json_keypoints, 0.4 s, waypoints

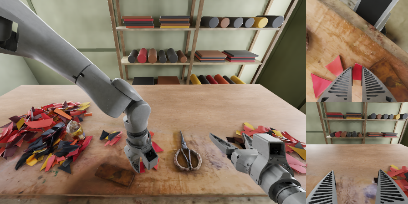R 216 -276 162, 93 -4 -36, -3 -100 3, 119. L 164 78 15, 0 0 -100, -58 81 0, 27. Base. Camera -113 25 568, 81 0 -58, 0 -100 0
{"right": {"points": [104.3, -271.0, 205.4, 218.2, -206.3, 159.7, 213.9, -345.3, 164.0]}, "left": {"points": [163.8, 78.1, 135.0, 150.1, 97.1, 14.9, 177.4, 58.9, 15.0]}, "base": [0.0, 0.0, 0.000]}

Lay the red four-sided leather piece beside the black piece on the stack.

{"right": {"points": [104.4, -271.0, 205.2, 218.3, -206.3, 159.5, 213.9, -345.3, 163.8]}, "left": {"points": [163.7, 79.6, 151.0, 150.6, 98.3, 31.0, 176.9, 61.7, 30.9]}, "base": [-0.7, 0.6, -0.001]}
